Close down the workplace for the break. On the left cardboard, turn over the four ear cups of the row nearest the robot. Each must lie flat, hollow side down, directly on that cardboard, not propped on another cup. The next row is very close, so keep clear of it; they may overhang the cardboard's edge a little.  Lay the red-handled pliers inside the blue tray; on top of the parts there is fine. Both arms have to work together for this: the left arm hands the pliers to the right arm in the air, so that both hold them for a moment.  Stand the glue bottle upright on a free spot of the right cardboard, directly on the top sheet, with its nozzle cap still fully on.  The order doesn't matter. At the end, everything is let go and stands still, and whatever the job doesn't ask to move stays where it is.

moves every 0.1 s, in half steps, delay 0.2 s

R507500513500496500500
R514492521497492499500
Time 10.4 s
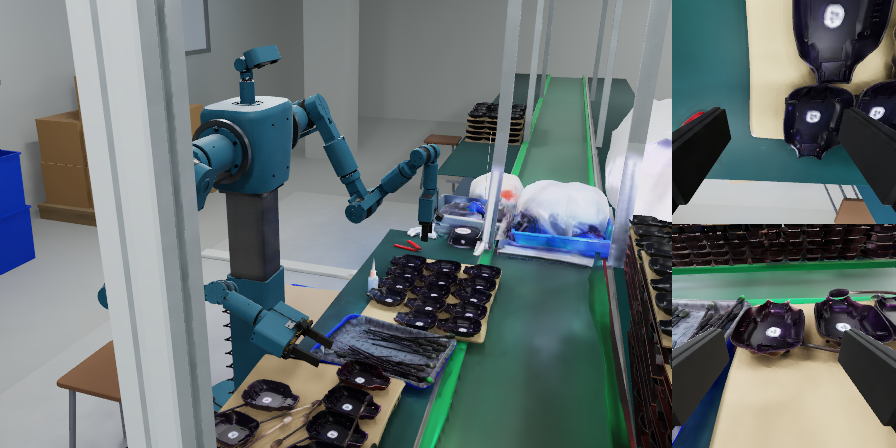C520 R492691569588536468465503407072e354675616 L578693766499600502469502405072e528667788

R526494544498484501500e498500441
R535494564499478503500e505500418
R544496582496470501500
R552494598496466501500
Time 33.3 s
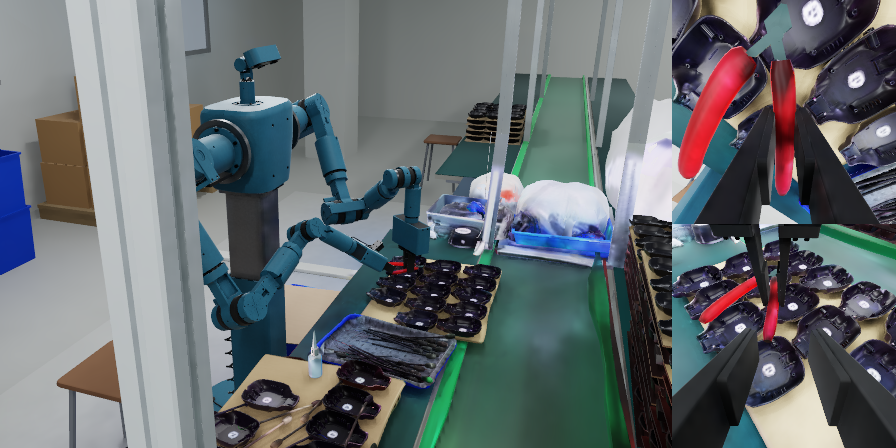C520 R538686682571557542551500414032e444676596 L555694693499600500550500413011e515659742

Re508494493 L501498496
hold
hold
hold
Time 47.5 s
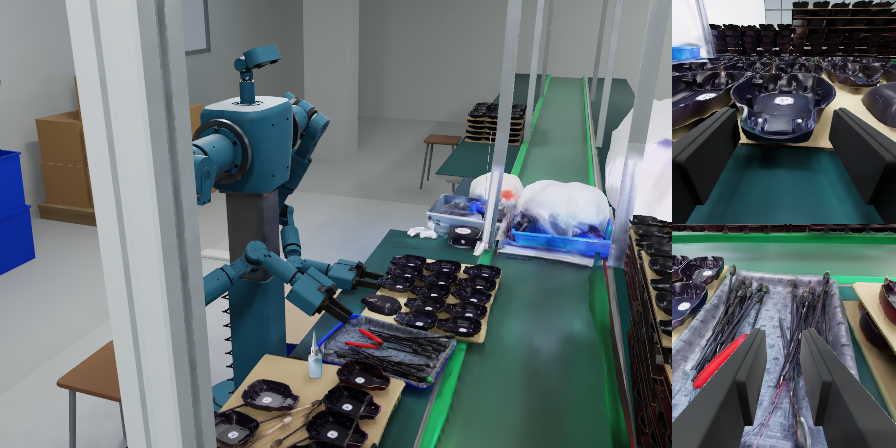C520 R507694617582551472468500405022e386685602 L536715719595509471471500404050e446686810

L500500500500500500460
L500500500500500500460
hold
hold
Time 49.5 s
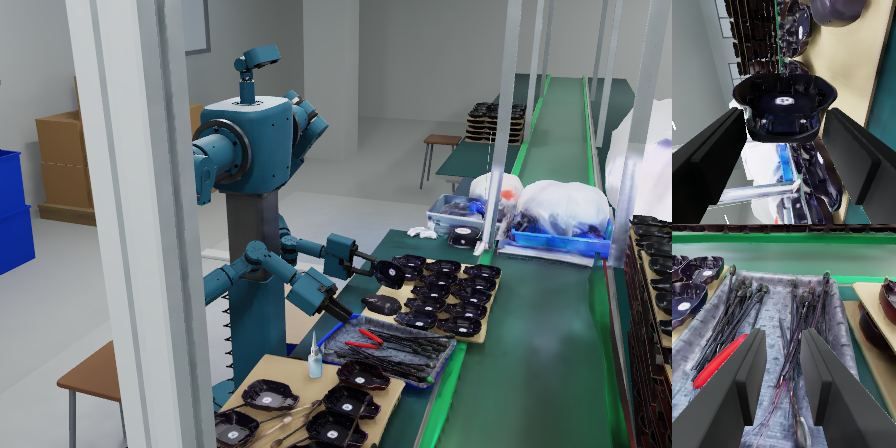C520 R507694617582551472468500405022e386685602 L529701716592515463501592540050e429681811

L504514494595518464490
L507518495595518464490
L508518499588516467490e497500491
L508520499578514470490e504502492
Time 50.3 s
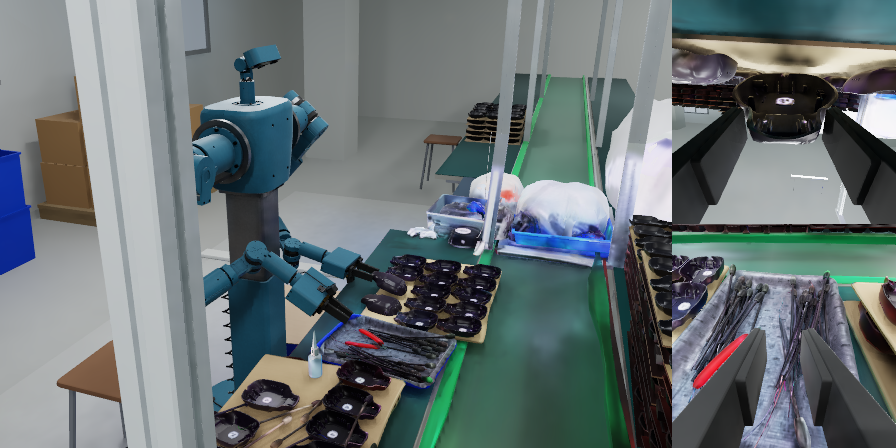C520 R507694617582551472468500405022e386685602 L531709714590520462539501592050e427680808

L502506499
hold
L500500500500500500523
L500500500500500500523e511504507
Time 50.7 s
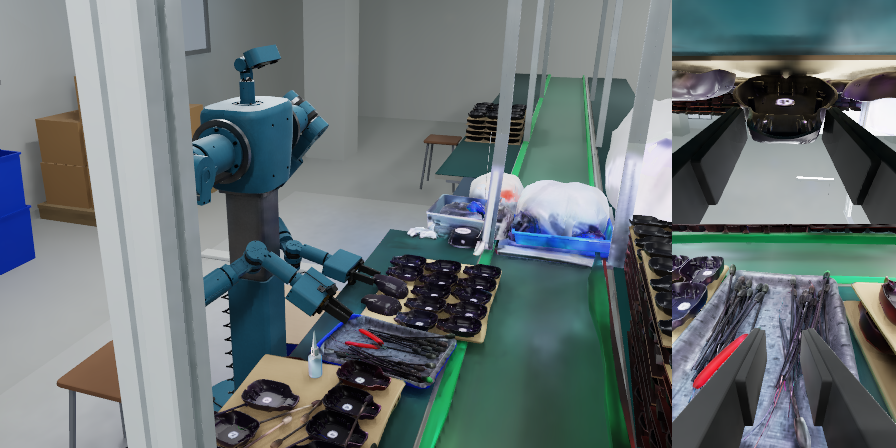C520 R507694617582551472468500405022e386685602 L531710714590520462539500592052e428681808

L500500500500500500518e511504507
hold
hold
hold
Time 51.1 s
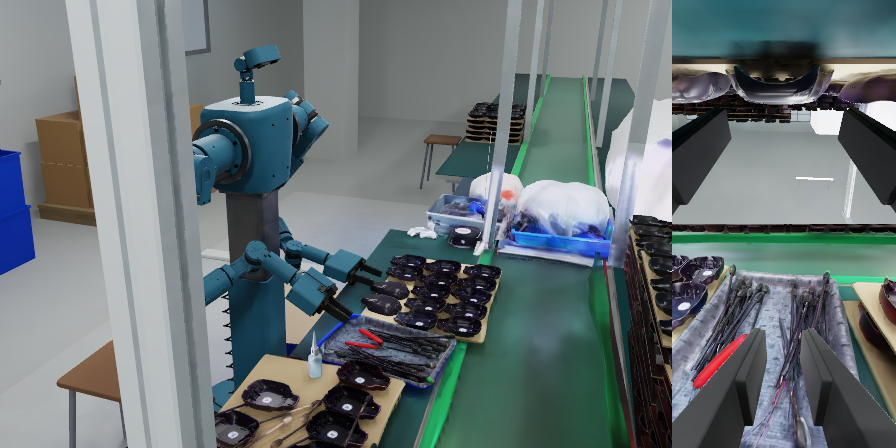C520 R507694617582551472468500405022e386685602 L532711714590520462539500592071e428681808

hold
L495492504486496507500
L492484507471492513500
L491478516443484525500
L490472525418478533500
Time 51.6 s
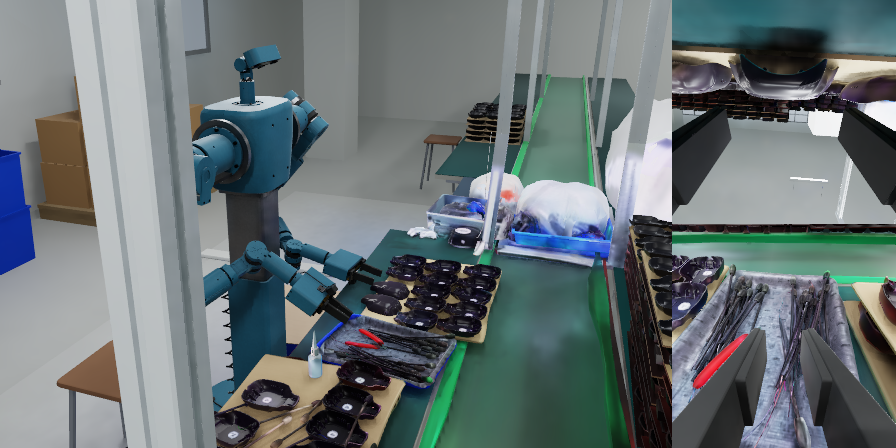C520 R507694617582551472468500405022e386685602 L531709714591520463536512593071e428681809

L496478531409476537500e523502541
L502486535405474538500e532504544
L506488536405474536500
L509492537402474535500
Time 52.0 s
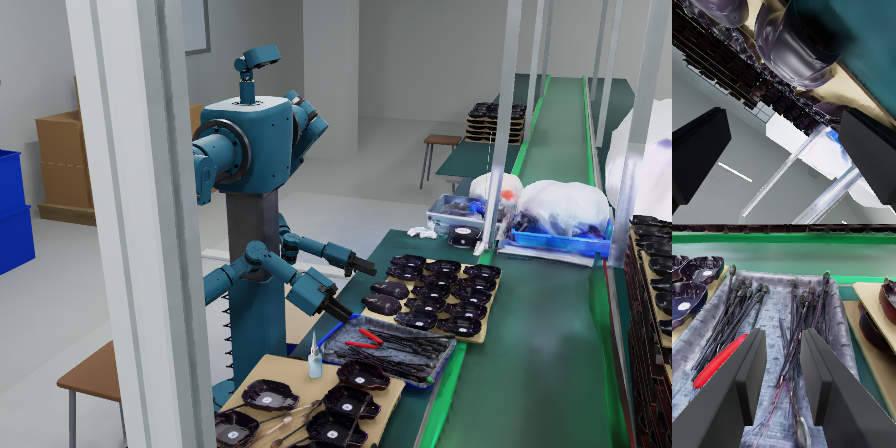C520 R507694617582551472468500405022e386685602 L530704721592521466506576564071e430680816

L510496539404474534500
L508500542406472533500
L510504541403472532500e531500534
L512508538403472530500e538500535
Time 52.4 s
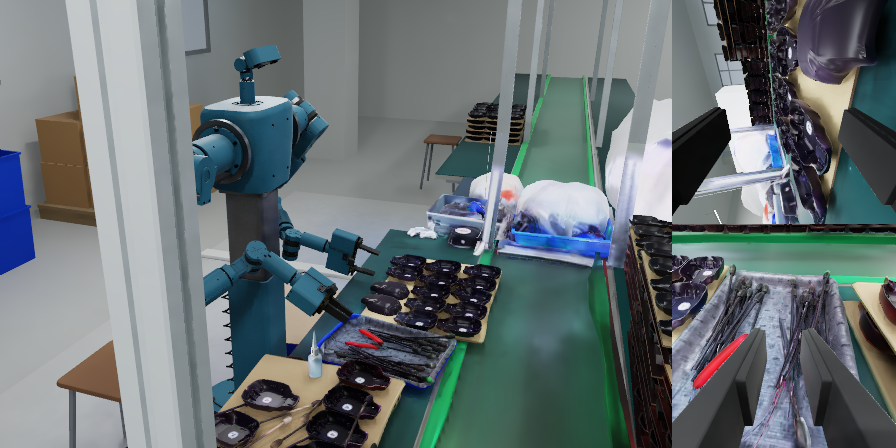C520 R507694617582551472468500405022e386685602 L533702730593521470475596490071e435680823

L516514534402474529500
L520520533402474529500
L519524529405476525500
L515526524409478520500
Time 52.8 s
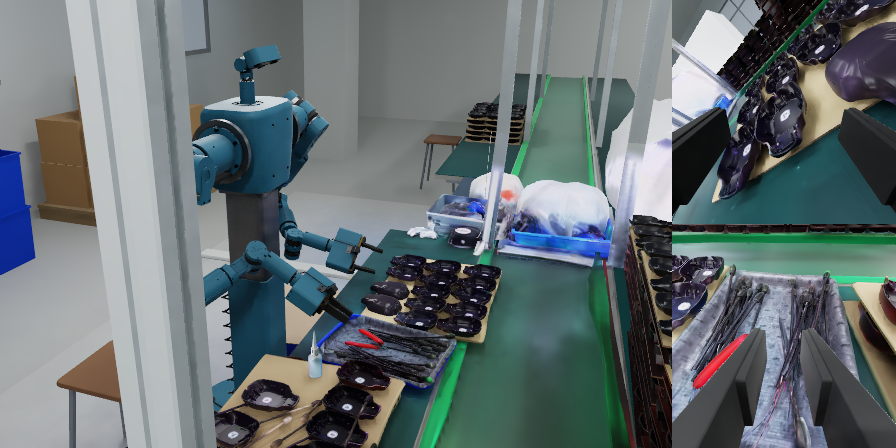C520 R507694617582551472468500405022e386685602 L536706738594522473466543416071e441680828

L510522518434484513500
L506516511460492508500
L501508504482496502500e519502506
hold
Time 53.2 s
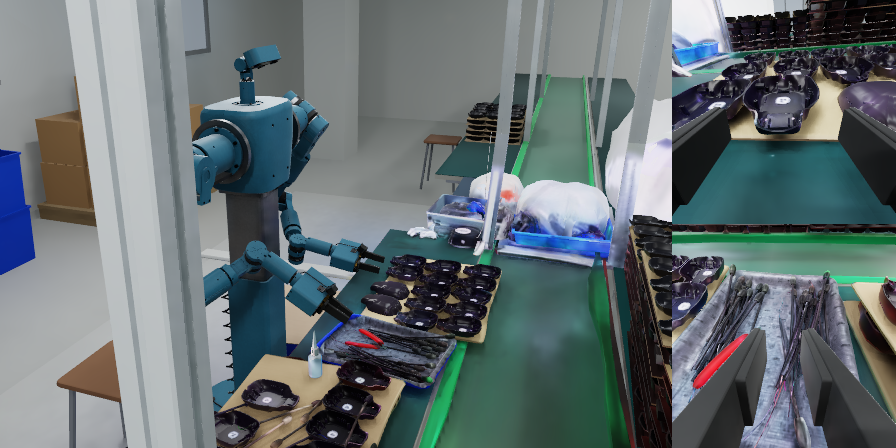C520 R507694617582551472468500405022e386685602 L538710742595519475475500403071e444680830

hold
hold
hold
L504506499
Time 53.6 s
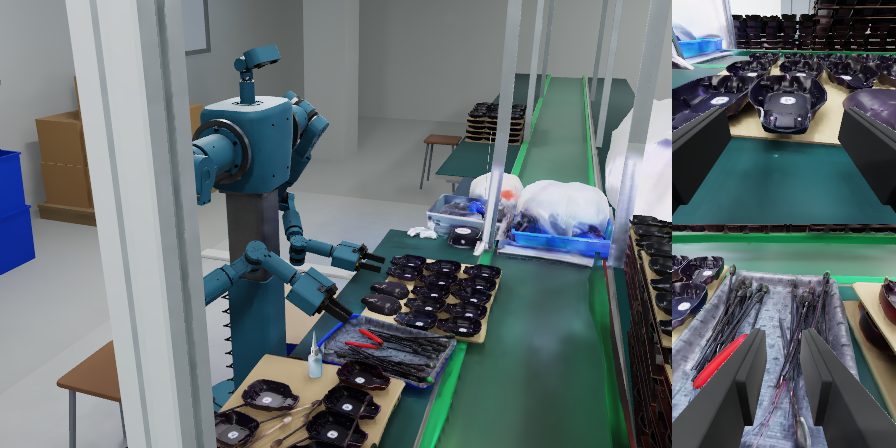C520 R507694617582551472468500405022e386685602 L538710742595518476475500403071e447681831

L508508497499500496500
L517512494497502492500
L523518492499502490500
L523514492499500492500
L523510494498500494500
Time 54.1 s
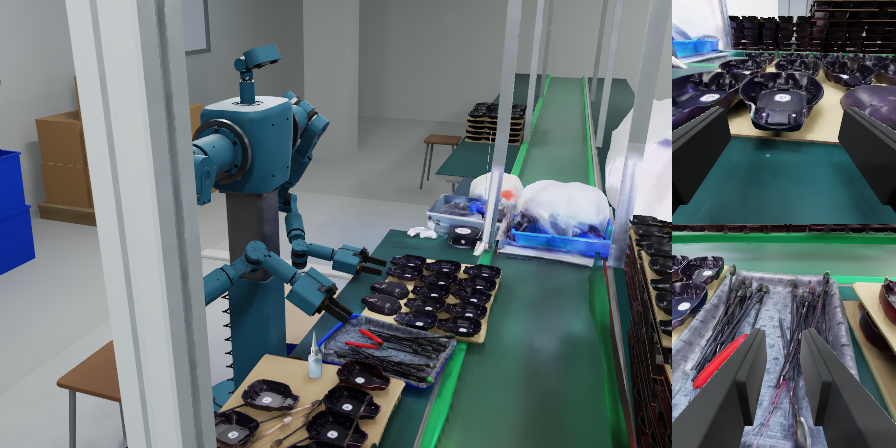C520 R507694617582551472468500405022e386685602 L540713740595514474474500404071e450682830

L516506497
L509504497
L504502499501500497460
L500500500499500498460
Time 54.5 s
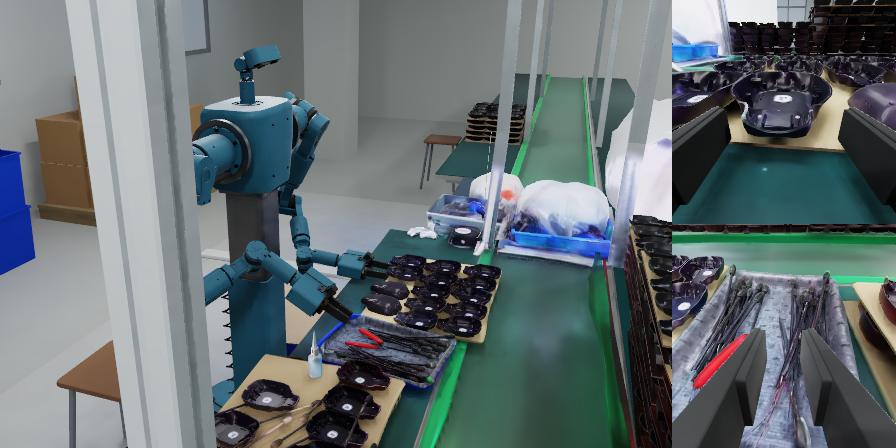C520 R507694617582551472468500405022e386685602 L544715739596511474473500404071e454683828

L500500500500500500460
L500500500500500500460
L500500500500500500460
L500500500500500500460
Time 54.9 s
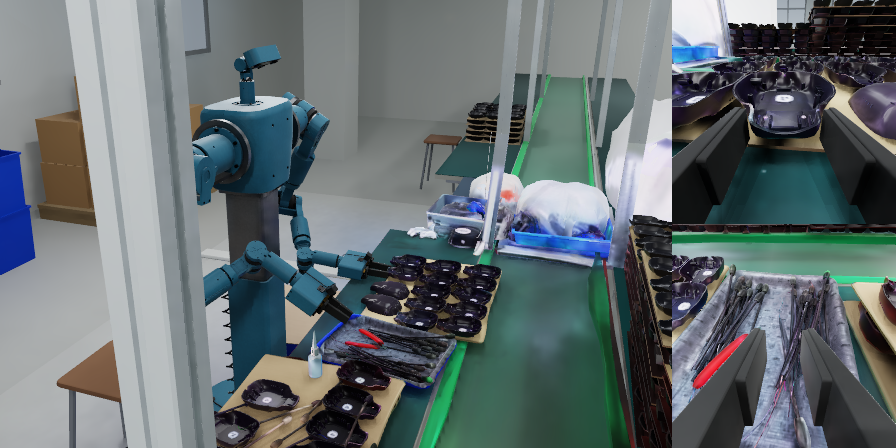C520 R507694617582551472468500405022e386685602 L544715739596510474473500404047e454683828

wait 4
L498490501508500497490
L496478501514500497490
L491462503531504493490
L484452503548506487490
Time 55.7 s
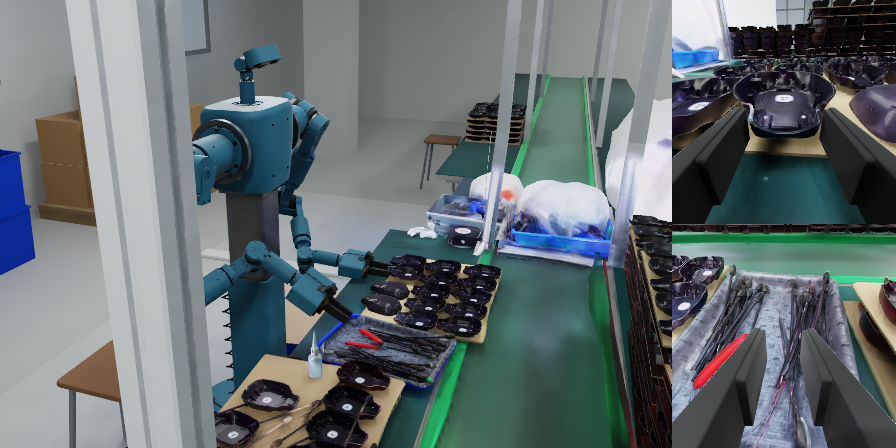C520 R507694617582551472468500405022e386685602 L544712740596510474474506404047e453683828

L484460502568508482490
L485466499586512480490
L487474500594514477490e496492518
L489480500597516474490e503492520
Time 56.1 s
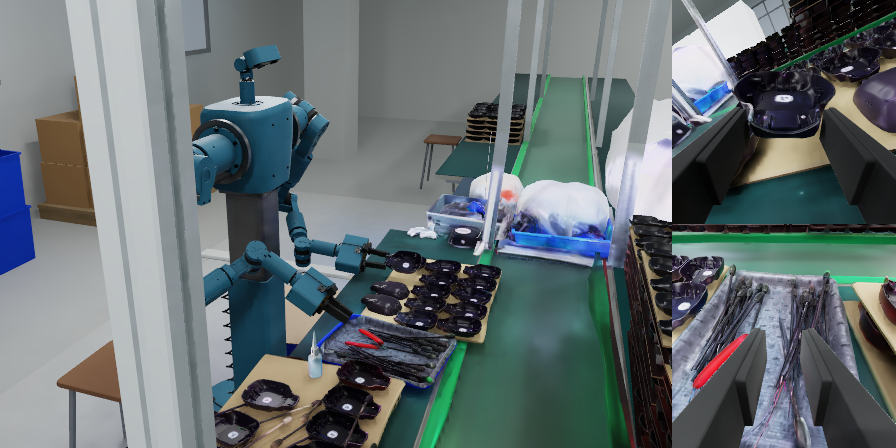C520 R507694617582551472468500405022e386685602 L541703739596511473471558423047e448681831

L490486497597518474490
L493492498599518473490
L493498498598518471490
L495502498597520470490
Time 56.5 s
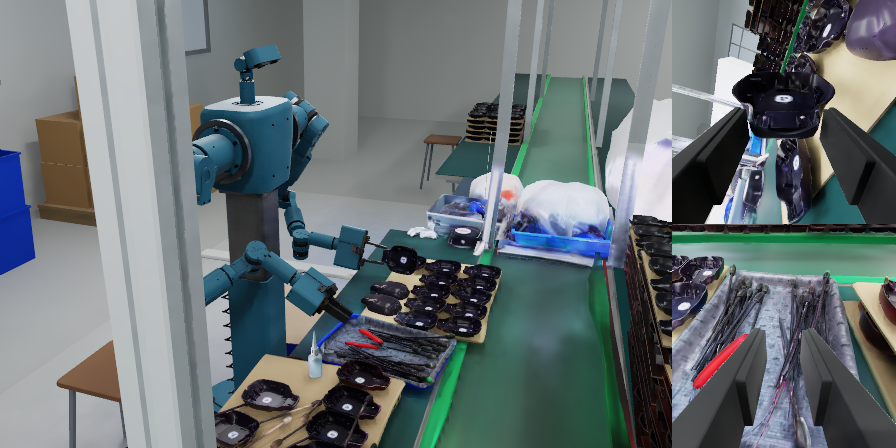C520 R507694617582551472468500405022e386685602 L539700739594514469483598491047e447679834

L497506499597518470490e515498512
L500508500597518470490e518500509
L505512496596520470490
L507516495597518468490
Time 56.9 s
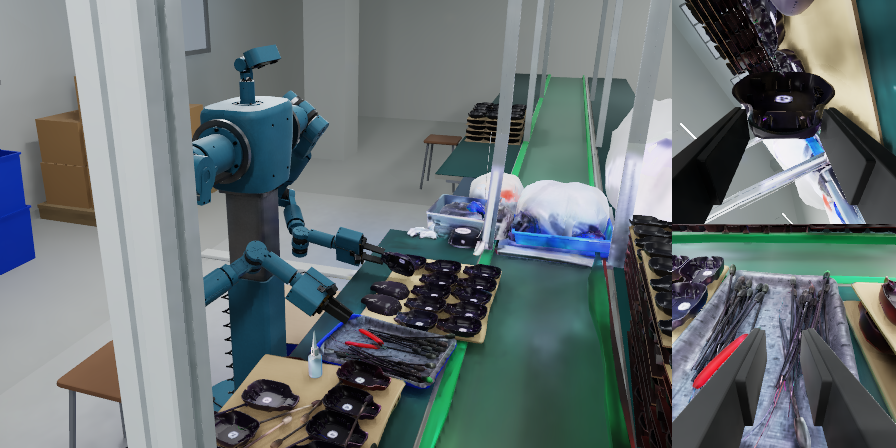C520 R507694617582551472468500405022e386685602 L539702739593516467509576564047e447678835

L508520497589516470490
L509520497582516473490
L509522497553510483490e521504499
L509524497528506494490e523506498
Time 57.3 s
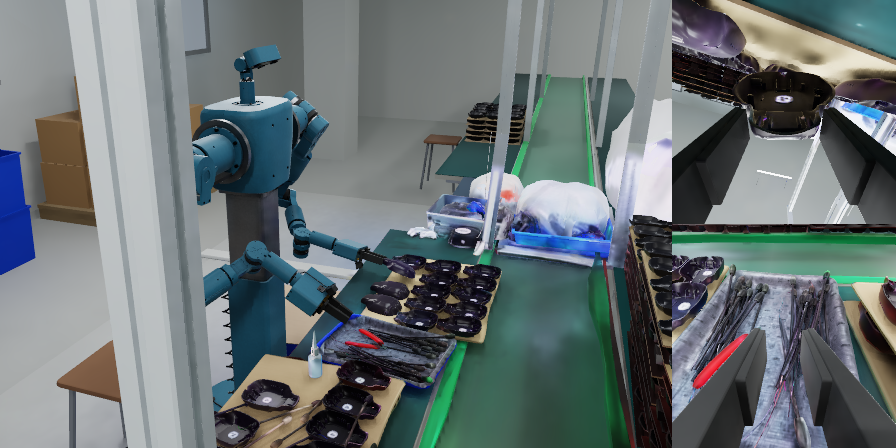C520 R507694617582551472468500405022e386685602 L540707738592519467532509594047e449679835

L505518496512504498490
L504512499
L502506499
hold
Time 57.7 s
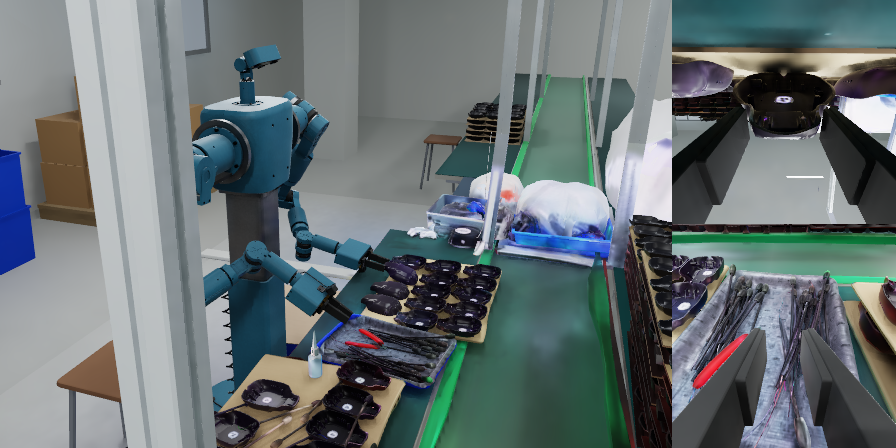C520 R507694617582551472468500405022e386685602 L541710738592520466534500594046e451680834

L500500500501500502526
L500500500501500502526
L500500500500500500521
L500500500500500500505
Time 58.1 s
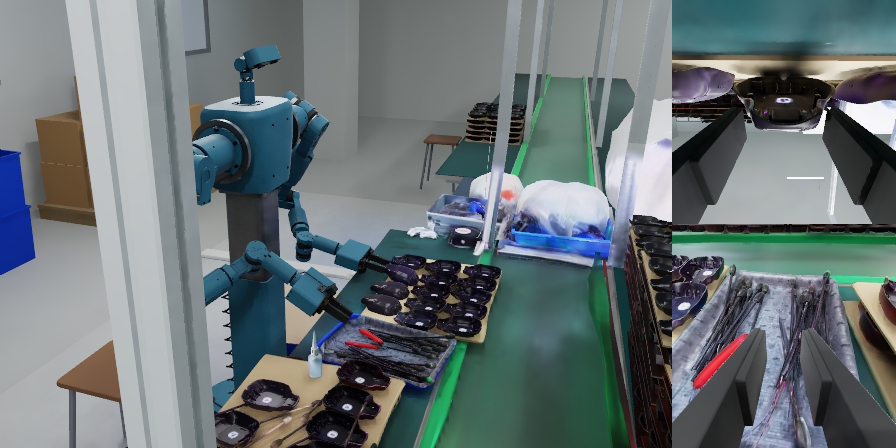C520 R507694617582551472468500405022e386685602 L541710738592521466534500594069e451680834

hold
hold
L495492504485496505500
L492486507470492511500
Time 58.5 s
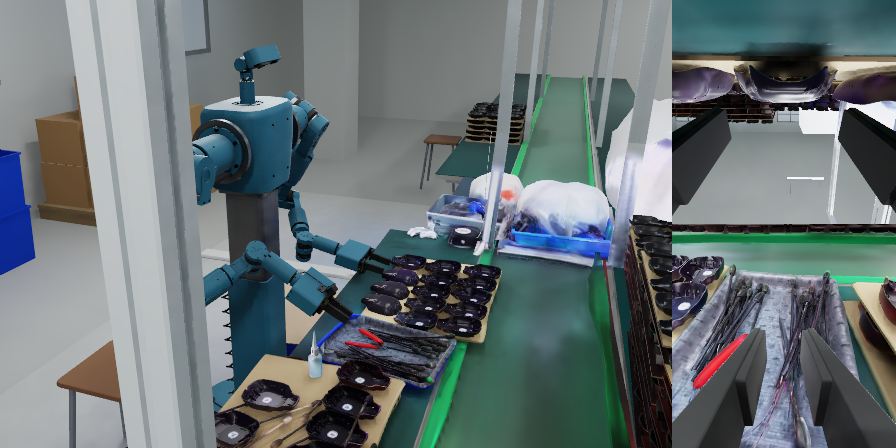C520 R507694617582551472468500405022e386685602 L541710738592521466534500594071e451680834

L489480517442486521500
L486472526417482529500
L491478535408480535500
L498486537405478536500
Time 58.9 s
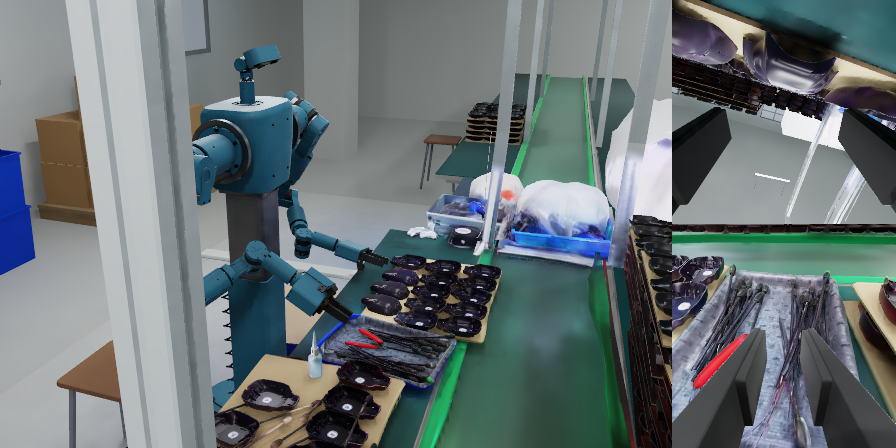C520 R507694617582551472468500405022e386685602 L540705742592520467517554582071e449677838

L501492538404476534500
L501494540404476534500e523480541
L502496542404478534500e531478544
L502498542404478534500
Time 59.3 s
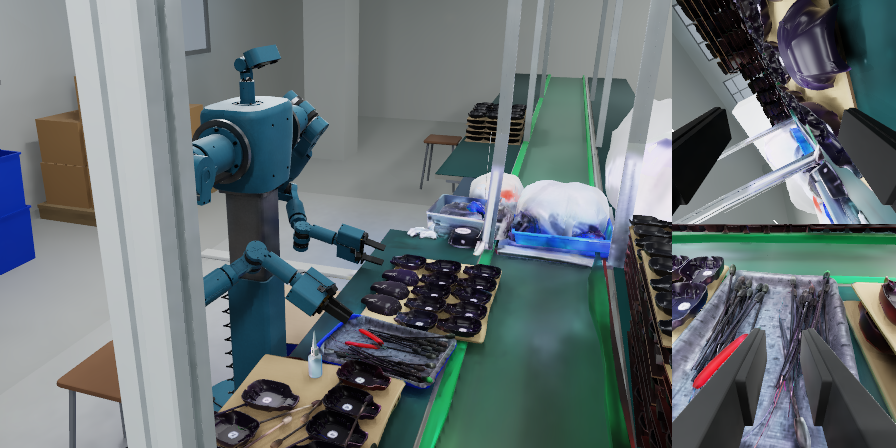C520 R507694617582551472468500405022e386685602 L539703750593521469489595530071e450674845

L506504540406478533500
L508508540403478532500
L511514536403476532500e533484528
L514522533406476533500e538486523
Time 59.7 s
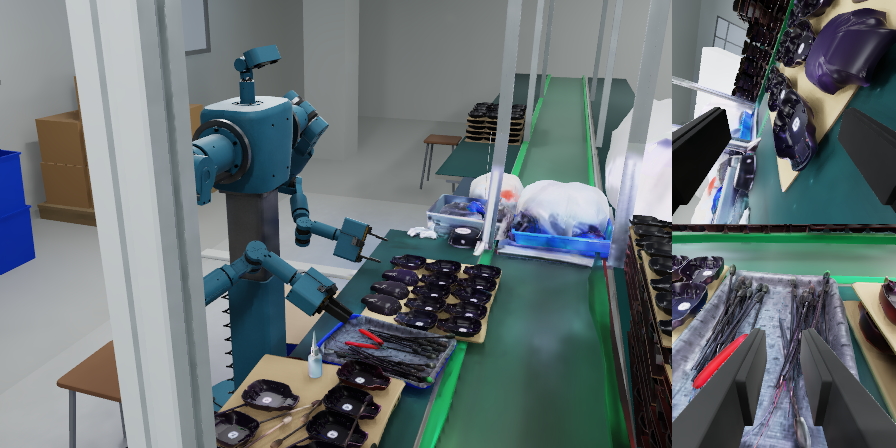C520 R507694617582551472468500405022e386685602 L540703757592521468465581452071e454670852

L513524525406480529500
L511524524409482526500
L508520516438488516500
L503514509462492507500
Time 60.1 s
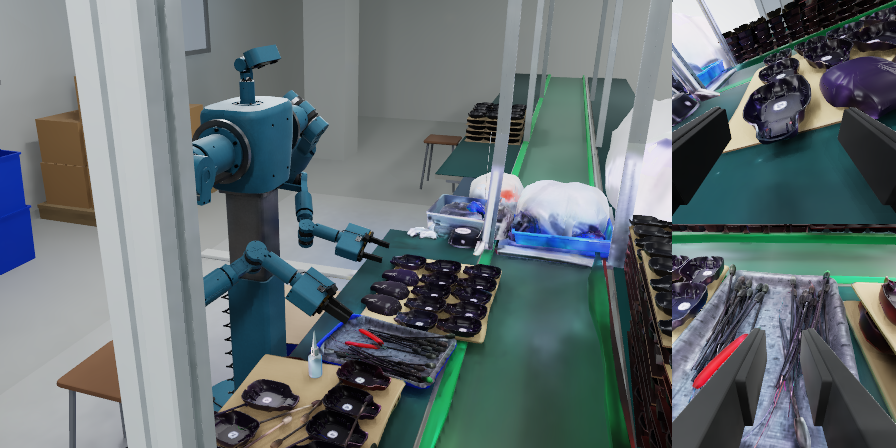C520 R507694617582551472468500405022e386685602 L543709764593520468466512407071e459667856

L501508504480496505500
hold
hold
hold
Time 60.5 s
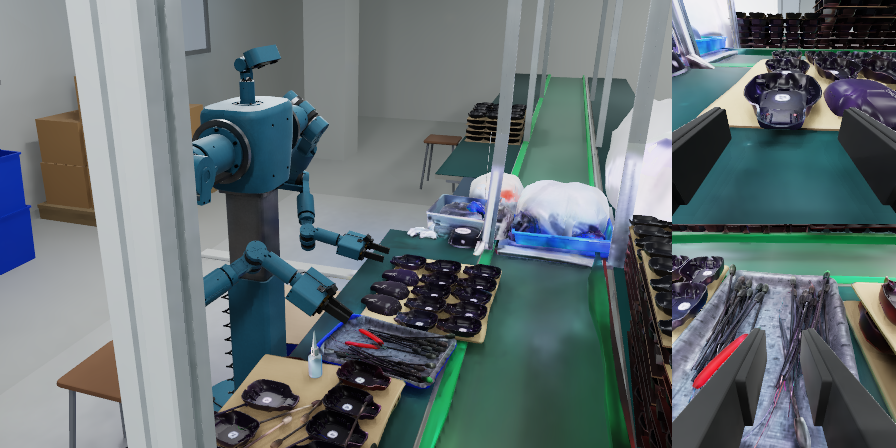C520 R507694617582551472468500405022e386685602 L543711765593519468468500405071e461667856

hold
L504504501501500497500
L511506500500500494500
L518512498497500491500
L524516496497500491500
L526512495499500492500
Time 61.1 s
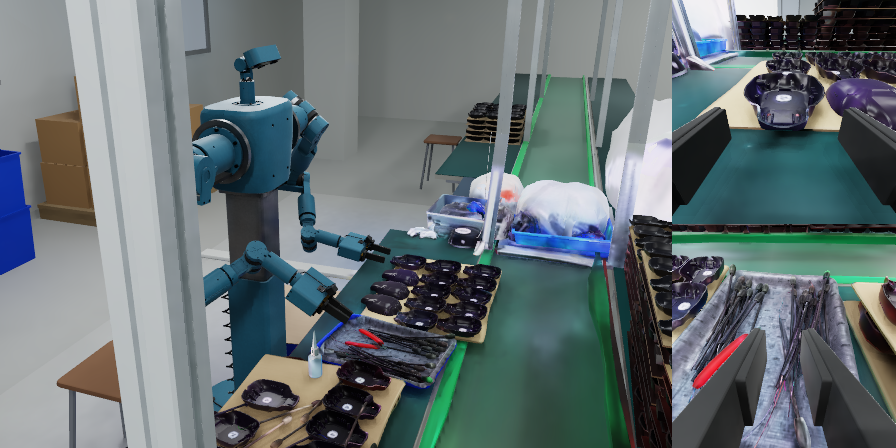C520 R507694617582551472468500405022e386685602 L546713765594514468468500405071e462669855

L521510495498498494500
L515506495
L509502497
L506502498499500498460
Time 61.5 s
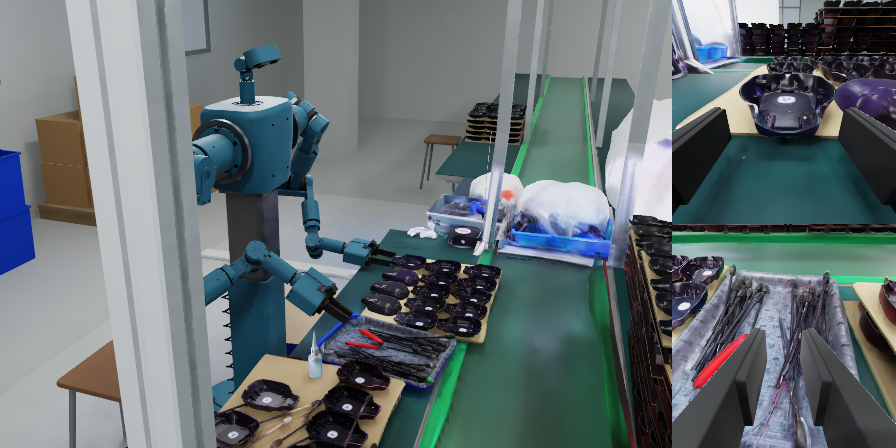C520 R507694617582551472468500405022e386685602 L550714764594510469469500405071e464671852

L502502499499500498460
L500500500500500500460
L500500500500500500460
L500500500500500500460
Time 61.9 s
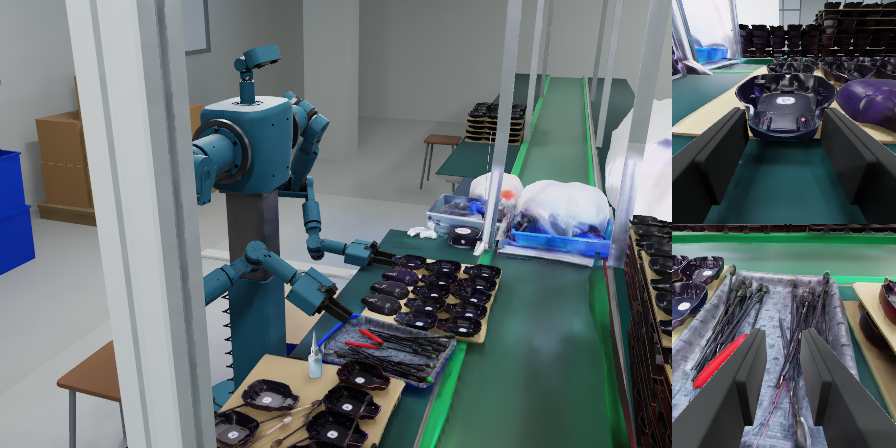C520 R507694617582551472468500405022e386685602 L550715764595510469469500405047e465671851

L500500500500500500460
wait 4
L496488501508502497490
L494478502514502497490
L491464503531504491490
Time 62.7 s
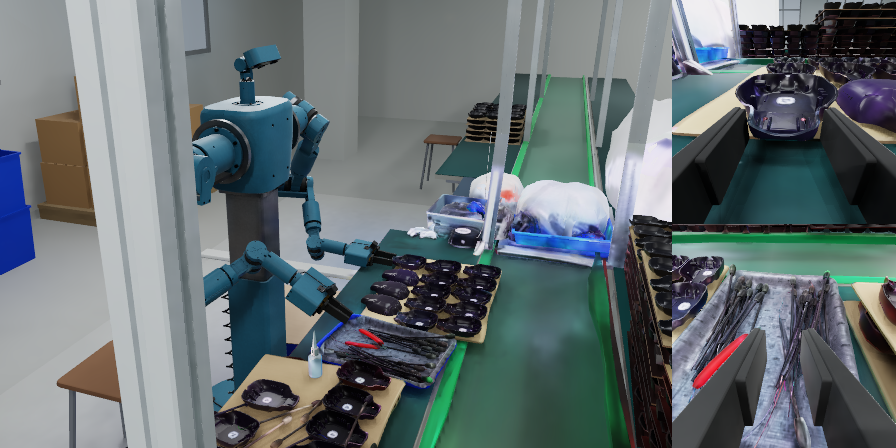C520 R507694617582551472468500405022e386685602 L550713764595509469468503405047e464671852

L487452505548506485490
L487458507569510480490
L487468505584512474490
L491474505592514472490
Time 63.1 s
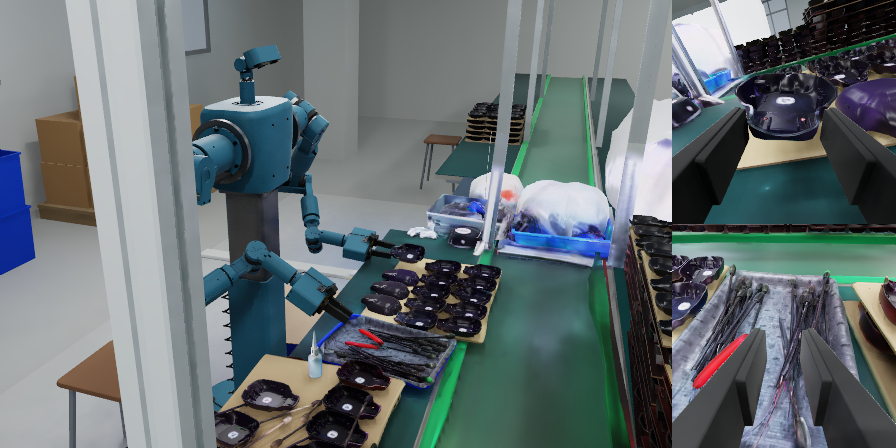C520 R507694617582551472468500405022e386685602 L548705765594510468466542416047e463667856

L493480505597518470490e525476527
L493486505599518467490e535476528
L494494502597520468490
L497498503596520466490
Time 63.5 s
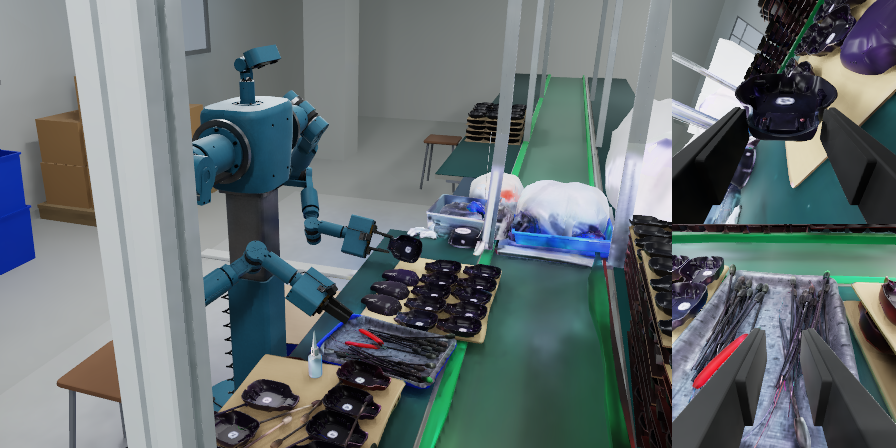C520 R507694617582551472468500405022e386685602 L546700766593513465477594474047e464663861

L499500504595520464490
L501506502595520464490
L503510501597520461490e530492506
L504514499595518462490e532498501
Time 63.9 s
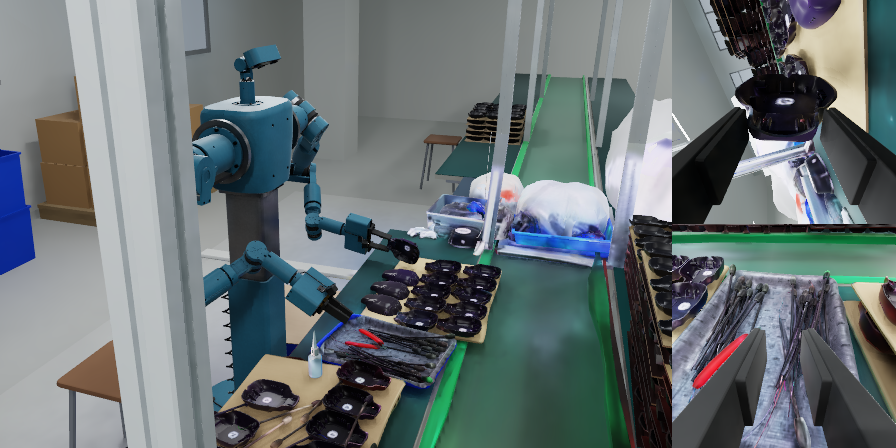C520 R507694617582551472468500405022e386685602 L546701766591516461505588548047e469660864

L507516495595518462490
L509518495587518465490
L509520495578516468490
L508522497550510480490
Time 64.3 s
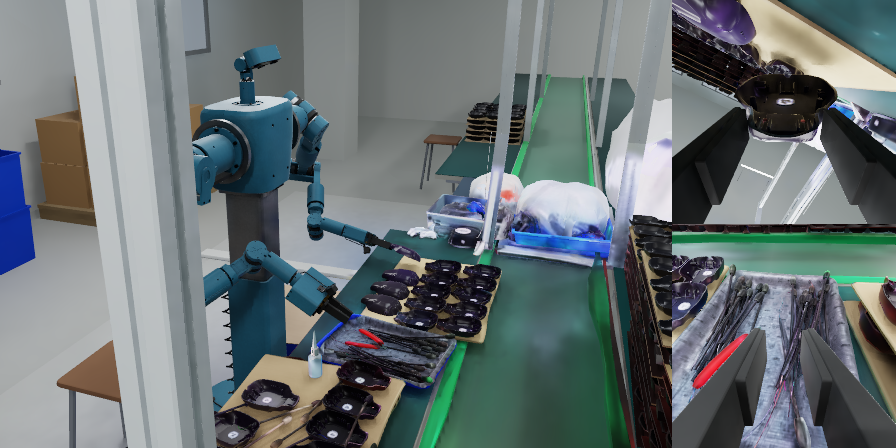C520 R507694617582551472468500405022e386685602 L548705766590518461536520591047e473660864

L508524497527506493490
L507518495514502497490
L505512496
L502506499
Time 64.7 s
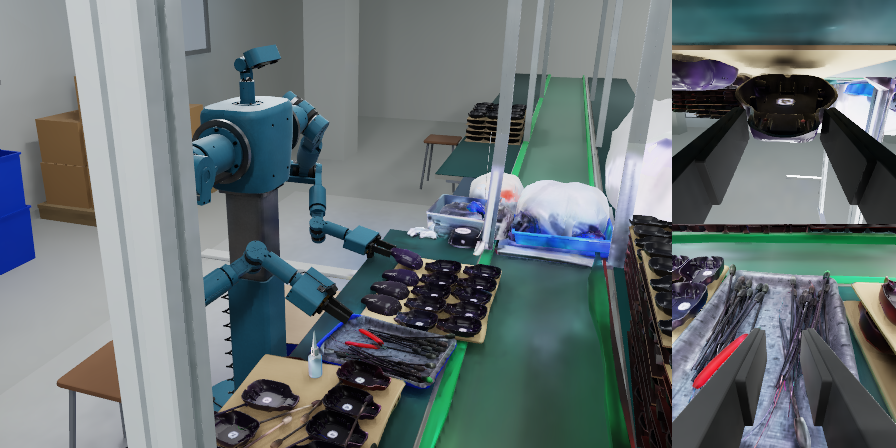C520 R507694617582551472468500405022e386685602 L549709766590520461540499592047e474661863

hold
L500500500500502500525
L500500500500500500525
L500500500500500500520
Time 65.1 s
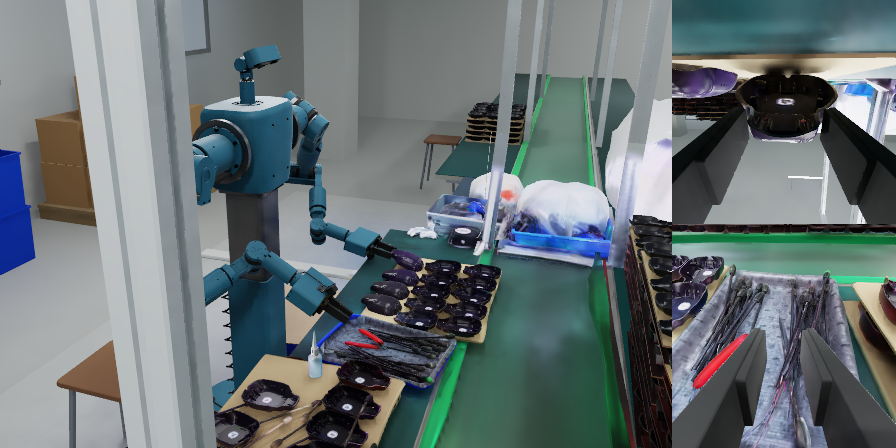C520 R507694617582551472468500405022e386685602 L549710766590520461540499592059e474662862

hold
hold
hold
L494494502
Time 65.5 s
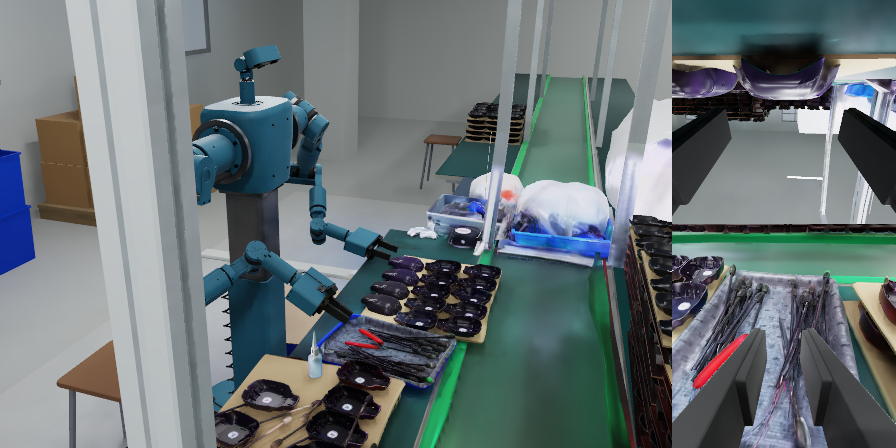C520 R507694617582551472468500405022e386685602 L549709765590520461540500592071e473661863

L487488507
L474476511499500496500
L463466515498500494500
L459464517496500495500
L460464519496500495500
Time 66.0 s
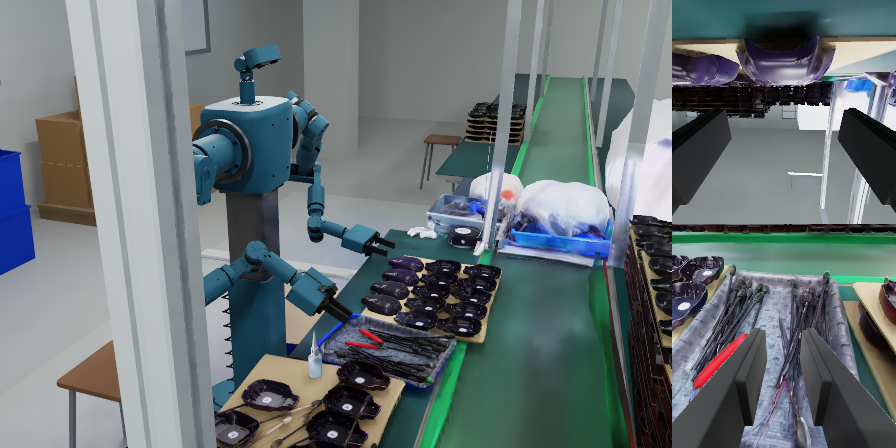C520 R507694617582551472468500405022e386685602 L544703768591517461540499592071e471659865

L471476513
L481486507
L491492503
L496498501
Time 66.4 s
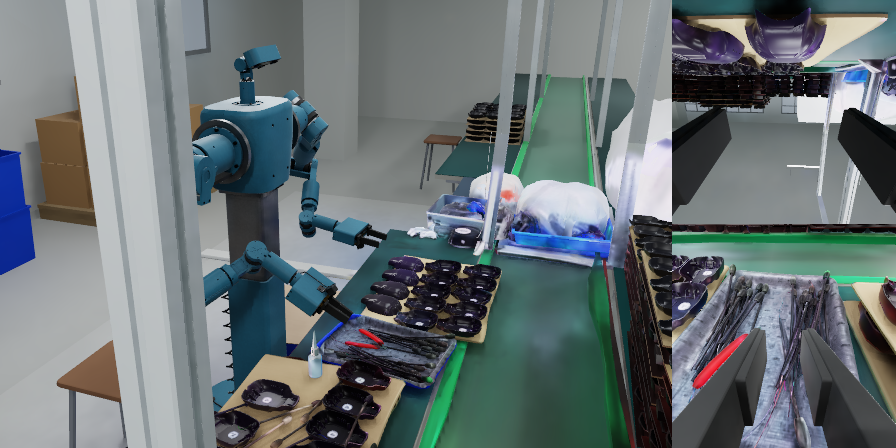C520 R507694617582551472468500405022e386685602 L539699770591514461540500592071e469656868

hold
hold
hold
hold
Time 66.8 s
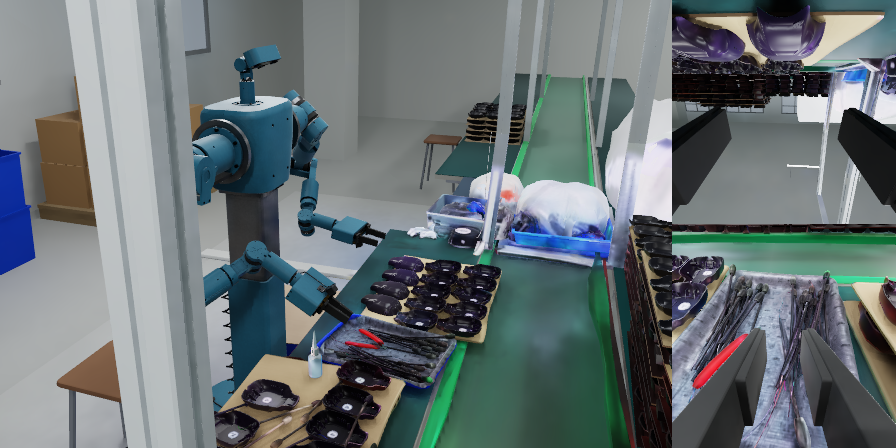C520 R507694617582551472468500405022e386685602 L538698770591515461540500592071e469656868

hold
hold
hold
hold
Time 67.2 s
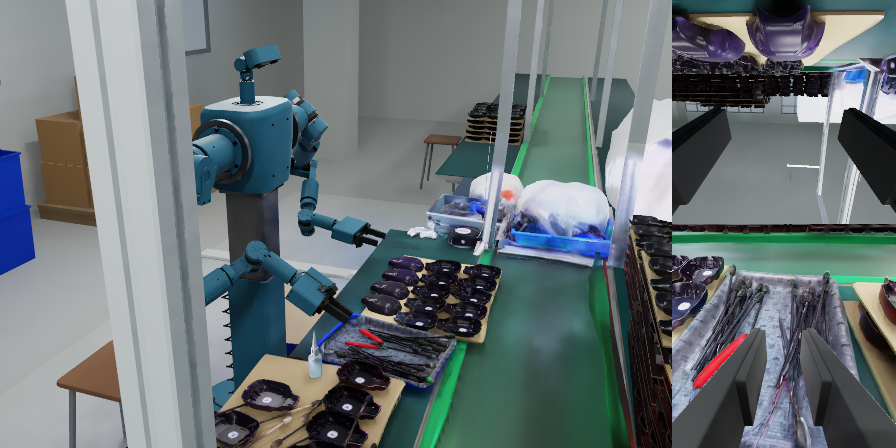C520 R507694617582551472468500405022e386685602 L538698770591515461540500592071e469656868

hold
hold
hold
hold
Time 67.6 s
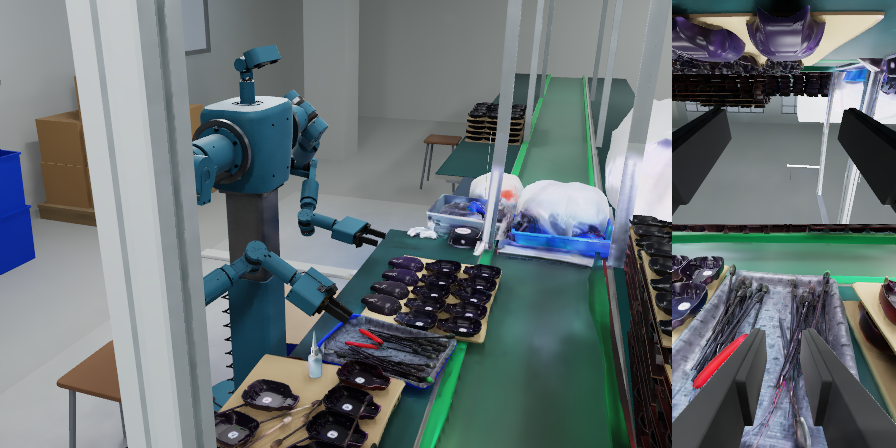C520 R507694617582551472468500405022e386685602 L538698770591515461540500592071e469656868

done
